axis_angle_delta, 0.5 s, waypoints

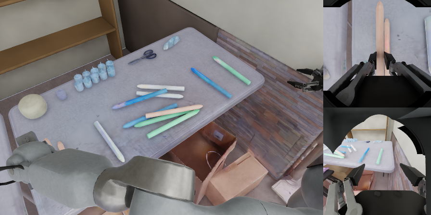R 416 -336 145, 93 25 -27, 26 -97 -2, 98. L 601 653 71, 42 1 -91, 2 -100 1, 21. Camera 125 513 834, 52 -33 -79, -54 -84 -1

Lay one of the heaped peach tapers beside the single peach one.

left position: 0.0 0.1 -2.7; rotation: 0.55 -0.70 0.45 0.2; gripper: 0.0
